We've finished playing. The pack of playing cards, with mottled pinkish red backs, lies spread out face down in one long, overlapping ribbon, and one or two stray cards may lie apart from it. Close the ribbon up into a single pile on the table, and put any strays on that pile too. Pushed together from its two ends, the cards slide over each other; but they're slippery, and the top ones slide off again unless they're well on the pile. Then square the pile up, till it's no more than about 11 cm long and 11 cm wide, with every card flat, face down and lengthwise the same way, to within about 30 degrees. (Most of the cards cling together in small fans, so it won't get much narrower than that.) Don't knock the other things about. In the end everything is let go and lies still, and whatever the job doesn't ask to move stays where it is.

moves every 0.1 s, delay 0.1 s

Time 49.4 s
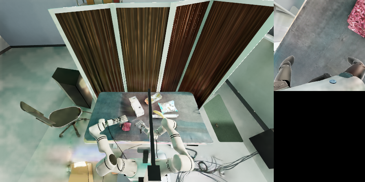C550 R492805369486597481450509586103e556704335 L452802385506598481585505552095e421700331

R484508510497513505500 L488507511496481500500
R489506504498508503500 L493505506497488500500
R490505503498507502500 L496507504498491500500
R490505505498508503500 L496510505498490500500
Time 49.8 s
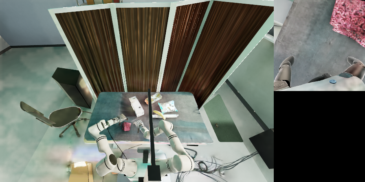C550 R487808373478596481462510592103e551709334 L449804390509597480574507567095e420699331

R489506504498507503500 L496512503498490500500
R493505502499505502500 L498508500498494500500
R495503500 L501507498498497499500
R496503499 L501507498
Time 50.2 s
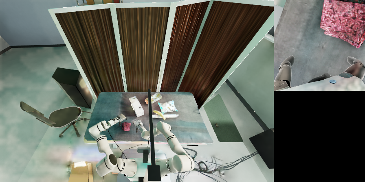C550 R484810374474595481468510594103e547711333 L448808391512597478567509574095e420701331

R496502500 L501508499
R495503500 L501507499
R496503500499501500500 L501508498
R497503499 L501507498
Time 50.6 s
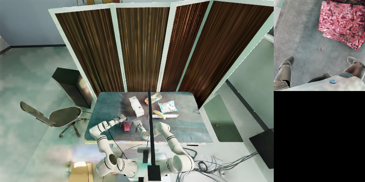C550 R483810374474595481469510595103e546712332 L449810391512597478567509574095e421703331

R498501499 L500504499
hold
hold
hold
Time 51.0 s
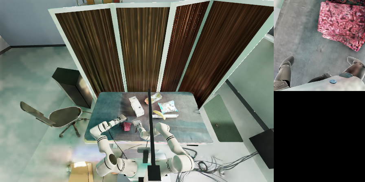C550 R483811374474595481469510595103e545713332 L449811391512597478567508574095e421705331

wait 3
R495501499 L499500499
R491501499 L498500499
R489501498 L498500499
R490500499 L497500499
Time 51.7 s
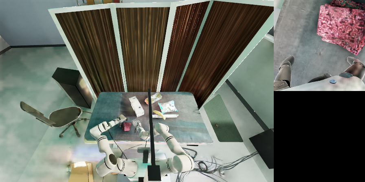C550 R480811374474595481469511595103e543713331 L448811390512597478567509574095e421705330

R492500501 L497499500
R494500502 L497499500
R495500502 L497499501
R495500502 L497499501
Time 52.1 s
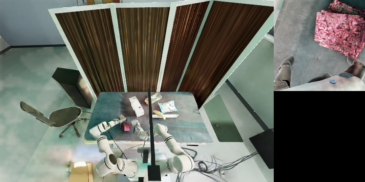C550 R477811375474595481469511595103e541713330 L448811390512597478567509574095e420705330

R497500501 L497499501
L497499500
R504500499 L497500500
R508499499 L497500500
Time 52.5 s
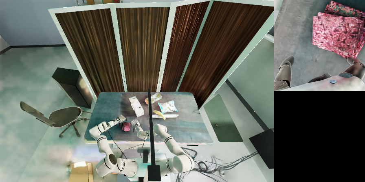C550 R476811375474595481469511594103e542713330 L447811390512597478567509574095e420705330

R514497493502494498500 L497499501
R518495487503487495500 L497499501
R518496482503484494500 L497499501
R515496481504484494500 L497500500
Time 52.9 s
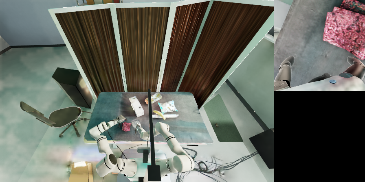C550 R482809369482596480456511589103e546710332 L446811390512597478567509574095e420705330

R511498477505483494500 L498500500
R507498476505483495500 L498500500
R502499476505483495500 L497499500
R498500476505483495500e493494499 L497499500
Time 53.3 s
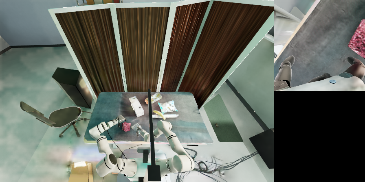C550 R485809359495598483436510577103e548707334 L445812389512597478567509574095e419705330

R489502480506483496500 L497499501
R483503485506484496500 L497499501
R488503491503490497500 L498499501
R489502497502492498500 L498500500
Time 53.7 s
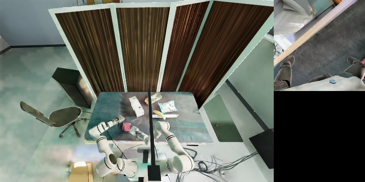C550 R479810352503599489423509563103e544706333 L444812389512597478567509574095e419705330

R488502502503491498500 L498499501
R486502501504491498500 L498499501
R490503500503493499500
R494502499501496499500
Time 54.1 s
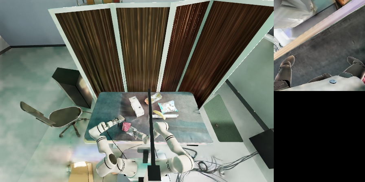C550 R475810353506600494416508554103e542706332 L444812389512597478567509574095e419705329

R496502501501497499500 L499499501
R495502502 L499500500
R494502502501498500500 L498500500
R494501502501498500500
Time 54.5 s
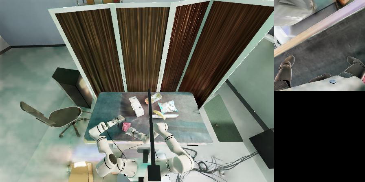C550 R473811354507600495415509552103e541707331 L443811389512597478567509574095e419705329

R493501502500498500500
R496500501
hold
hold
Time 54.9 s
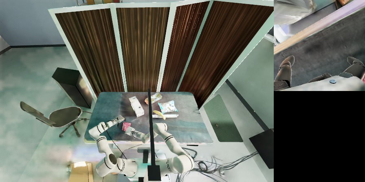C550 R471811354507600495414509550103e540707331 L443811389512597478567509574095e419705329

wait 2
R501501503 L502501497
R502502506 L505502494
R502502508 L505502492
R501502507 L503501492
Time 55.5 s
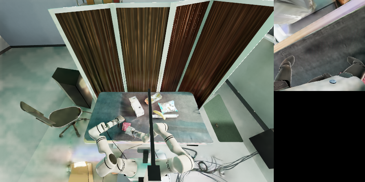C550 R472812356507600495414509550103e541707331 L444812387511597478567509574095e418705329

R499501507 L500501494
R498501506 L499500495
R497501505 L499500496
R497501505 L499500497
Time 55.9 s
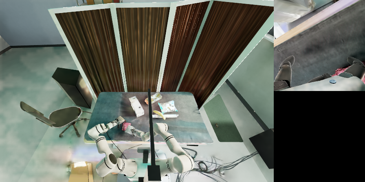C550 R471812359507600495414509550103e541708331 L444812385511597478567509574095e417704329

R498501503 L500499498
hold
R501500497 L501498503
R502499494 L501498506
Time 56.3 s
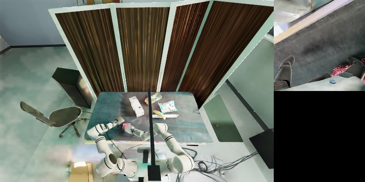C550 R470812359507600495414509550103e541708331 L443812385512597478566509574095e417704329

R511497491498506501500 L499492510
R520495490496513502500 L498487511
R525495493495517503500 L492479511
R526495496495518504500 L488474508
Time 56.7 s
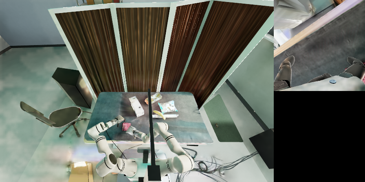C550 R477810354503599489421509561103e543706332 L442807389513597477566509574095e417700329

R525495504495518504500 L484475497501498501500
R525495510495517504500 L482478488501495501500
R517496517496516504500 L478484480500493499500
R509499519497514504500 L474488478499492499500
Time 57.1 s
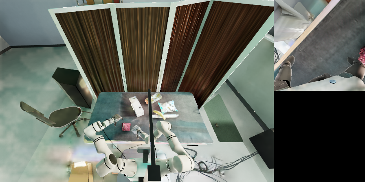C550 R486809357494598483438510577103e548706334 L434799385512597480563508578095e413692326

R504499518497511504500 L475491479499493499500
R502501518497511503500 L475492480500493499500
R498502518497512503500 L473494479500493500500
R497502516497511504500 L475496479500493500500
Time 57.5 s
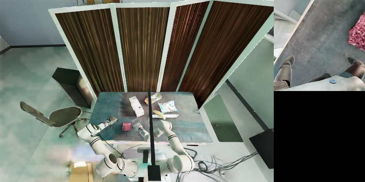C550 R486808365486597481451510587103e549707334 L423796377515597480555509583095e407687321

R498502508498506503500 L487496488500496499500
R497503509499507502500 L490497490500497499500
R495504510498508502500 L489497490
R494503510498508503500 L487499489499498500500
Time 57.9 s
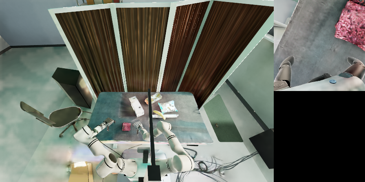C550 R485809369480596480460510591103e548709333 L417795372516597482551508586095e404685317

R496502508499506502500 L490499492500498500500
R496502505499505502500 L492498494
R498501503499503501500 L496499495
R498502503
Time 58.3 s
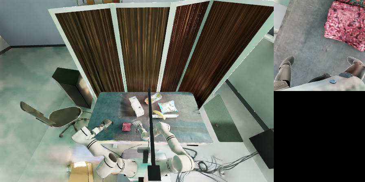C550 R484810372476595481466510593103e546711332 L413794370516597482549508587095e402685315

R497502504500502501500
R496502505
R496503504499502501500
R496503505499503500500
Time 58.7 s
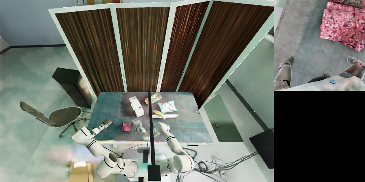C550 R482810374474595481468510594103e545712332 L413794370516597482549508587095e402685315

R497502502
R498501500
hold
hold
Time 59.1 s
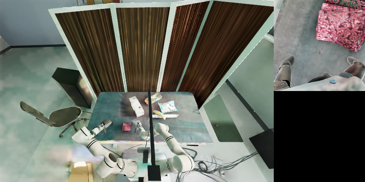C550 R481811375474595481470511595103e543713331 L413794370516597482549508587095e402685315

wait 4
R496501499
R492502498
R491501498
R492501499
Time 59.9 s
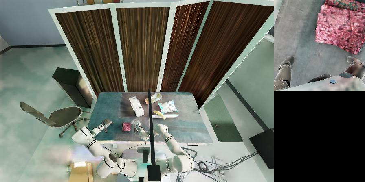C550 R479811374474595481470511595103e542713330 L413794370516597482549508587095e402685315

R494500501
R495501500
R495500501
R495500501
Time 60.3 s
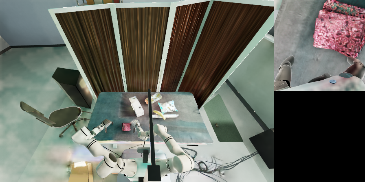C550 R477812375474595481470511595103e540714330 L413794370516597482549508587095e402685315

R497500500
hold
R504500498
R509499496
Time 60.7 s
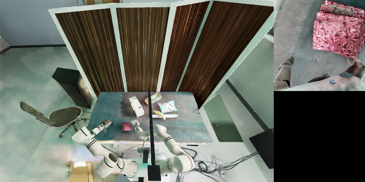C550 R476812374474595481469511595103e540713330 L413794370516597482549508587095e402685315

R511496489
R511494483
R506494477
R504494477
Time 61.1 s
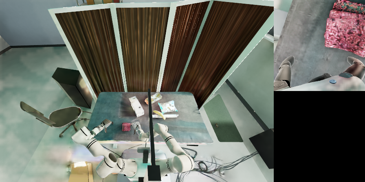C550 R480810367474595480470511595103e542712331 L413794370516597482549508587095e402685315

R497496484
R493497492
R492498498
R492500499
